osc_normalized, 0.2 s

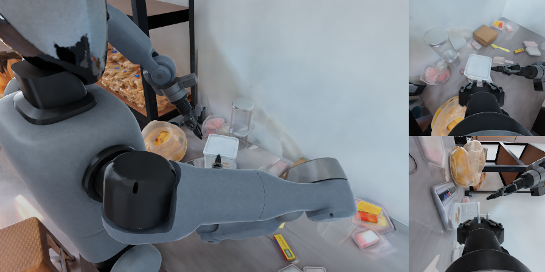R 456 8 138, 80 60 1, -2 0 100, 9. L 460 108 188, 29 -33 -90, -75 -66 0, 20. Camera -121 -455 787, 59 55 -60, 69 -72 1

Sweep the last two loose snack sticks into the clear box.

[0.006, -0.008, -0.006, 0.000, 0.000, 0.000, 1.00, 0.000, 0.000, 0.000, 0.000, 0.000, 0.000, 0.60]
